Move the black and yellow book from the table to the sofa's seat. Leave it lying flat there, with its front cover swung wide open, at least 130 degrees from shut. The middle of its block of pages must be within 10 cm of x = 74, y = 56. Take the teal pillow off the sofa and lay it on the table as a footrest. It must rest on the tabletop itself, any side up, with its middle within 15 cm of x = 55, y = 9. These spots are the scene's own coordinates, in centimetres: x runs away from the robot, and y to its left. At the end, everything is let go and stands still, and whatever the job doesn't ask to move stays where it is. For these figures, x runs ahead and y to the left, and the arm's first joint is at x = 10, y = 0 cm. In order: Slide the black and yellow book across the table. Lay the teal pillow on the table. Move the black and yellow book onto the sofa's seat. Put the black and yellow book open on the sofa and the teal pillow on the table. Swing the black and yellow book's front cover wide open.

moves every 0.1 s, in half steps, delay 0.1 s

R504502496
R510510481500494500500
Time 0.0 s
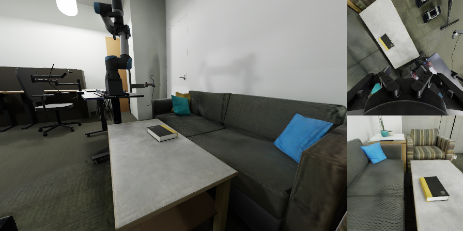C514 R392412539502600498400502502085

R521524459500488500500
R536542431500480500500
R553566405500470502500
R571590381500462502500
R587620363500454502500
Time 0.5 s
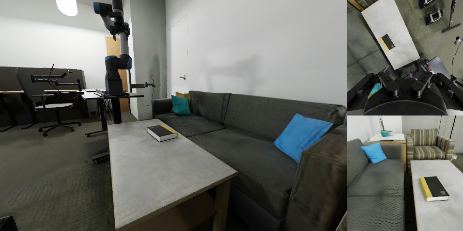C514 R396416531502600498400502495085

R604650351500448502500
R617684348500442502500
R593652385500454502500
R600678392500450502500
R607708401500446502500
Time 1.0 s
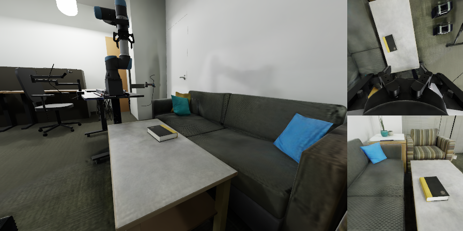C514 R411437510502600499405501470085

R586670426500456502500
R597708430500450502500
R604740442500444502500
R582698458502454502500
R589734472502448502500
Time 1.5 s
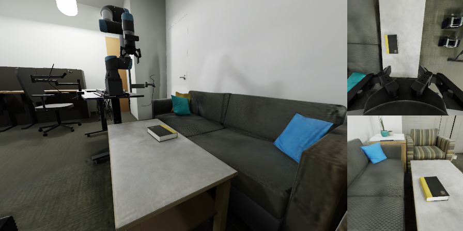C514 R426466497501600499416501446085

R587764490502444502500
R568716498500454502500
R568746514500450502500
R562764535500446502500
R548712535500458502500
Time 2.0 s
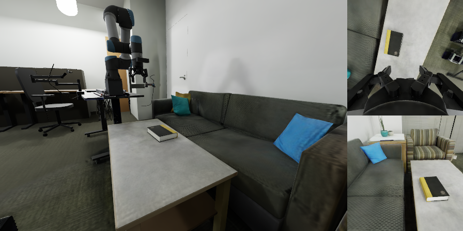C514 R438501495501600499433500426085

R542732552500454502500
R534738569502452502500
R526752584502450502500
R516698573502460502500
R507690580500462502500
